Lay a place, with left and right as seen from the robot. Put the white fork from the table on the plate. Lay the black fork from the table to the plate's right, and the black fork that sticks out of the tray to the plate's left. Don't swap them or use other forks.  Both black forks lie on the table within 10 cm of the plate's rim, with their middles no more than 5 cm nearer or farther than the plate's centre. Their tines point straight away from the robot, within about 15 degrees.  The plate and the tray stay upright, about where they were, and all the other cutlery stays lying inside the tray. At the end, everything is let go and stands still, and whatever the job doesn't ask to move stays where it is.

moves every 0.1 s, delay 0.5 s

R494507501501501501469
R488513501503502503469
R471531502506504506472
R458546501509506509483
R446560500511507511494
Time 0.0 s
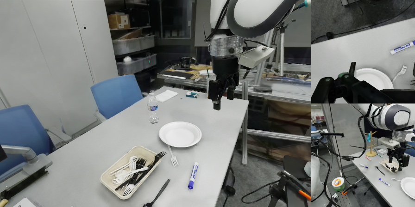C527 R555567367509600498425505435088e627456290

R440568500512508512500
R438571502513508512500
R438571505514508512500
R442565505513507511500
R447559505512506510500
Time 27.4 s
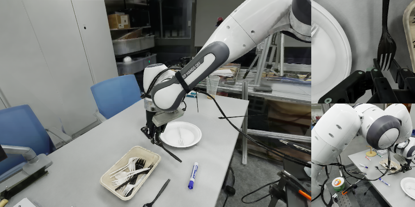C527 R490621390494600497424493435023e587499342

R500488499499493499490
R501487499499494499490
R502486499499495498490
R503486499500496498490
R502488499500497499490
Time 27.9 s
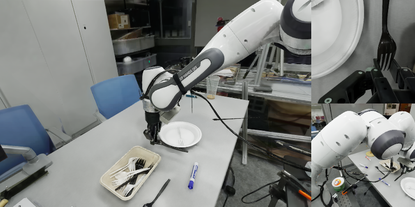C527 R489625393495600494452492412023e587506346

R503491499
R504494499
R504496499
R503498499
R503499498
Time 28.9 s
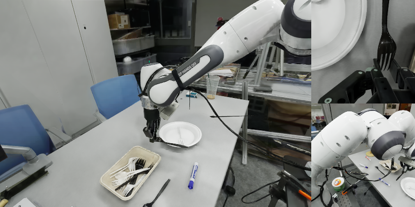C527 R488621393496600493457491410023e587506346

hold
hold
hold
R498501500
R498501500
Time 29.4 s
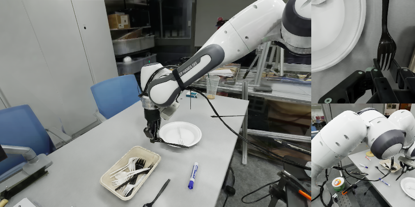C527 R489621392496600492458492410023e587505346

R498501500
R498501501
R495508504
R491515508
R491525508
R490533507500501500490
R491535505
R492534504
R494526503
R496519502
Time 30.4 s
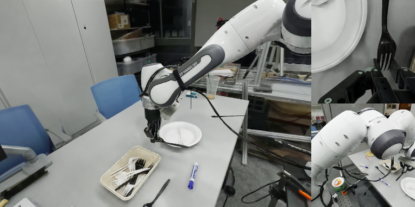C527 R489622393496600493457492410023e587505346

R496512503
R495507503
R495506503
R495506503
R495505503501501500514
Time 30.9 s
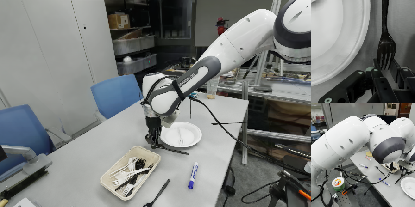C527 R490631393496600492457491410023e586510347

R495505503501501500513
R495505503501501500513
R496505503501500500506
R496503502
R498502502
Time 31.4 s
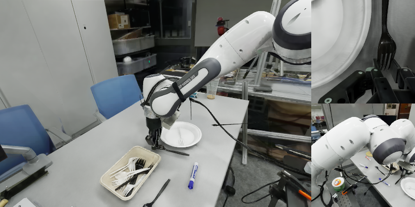C527 R490633393496600492457491410023e585511348

hold
hold
hold
hold
hold
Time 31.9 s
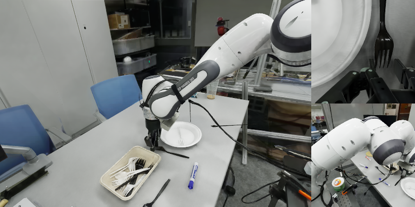C527 R489634393496600493457492410036e585512347

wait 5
R501492499
R502484500
R503464501500494499500
R504446502500488499500
R506438484500476498521
R507437468500467498521
R509455446501460498518
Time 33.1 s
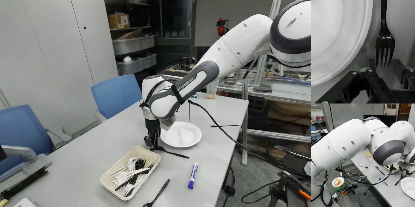C527 R488634394496600493456492410036e585512347

R512472430501458498508
R514486421502456497500
R515491419502456498500
R513492421502456500500
R512490424502456501500e511464478
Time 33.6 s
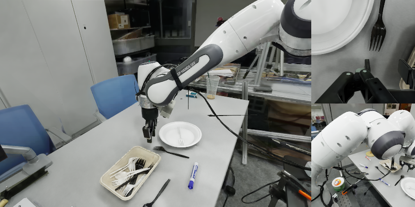C527 R486618392496600495476494403053e586505345

R512489426503457501500e510466477
R512488429503457502500
R510488436504461502500
R509488443503465502500
R508490459503474502500
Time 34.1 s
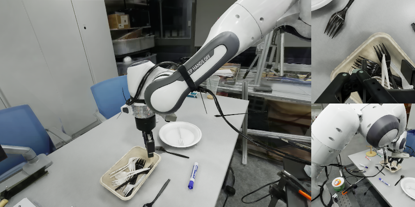C527 R485614363501600496529496404057e588494339

R506491472502480502500
R505492486501487502500
R504493494501492501500
R503493498501495501500
R502493499501496501500
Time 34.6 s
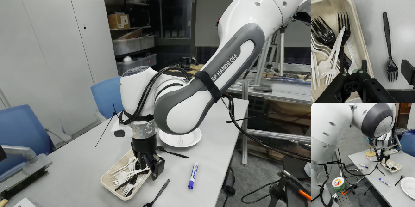C527 R486612338501600499569498428057e589487334

R502493499501497501500
R502493499501497501500
R502493499
R502494499
R502496499
